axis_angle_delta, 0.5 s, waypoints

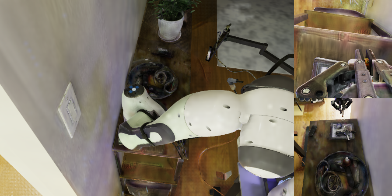R 595 -188 83, 0 1 -100, 99 13 0, 10. Camera 489 334 1046, 7 -62 -78, -99 -12 0

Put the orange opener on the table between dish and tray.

position: -7.2 -19.6 -1.5; rotation: -0.01 0.00 -1.00 12.3; gripper: 0.0
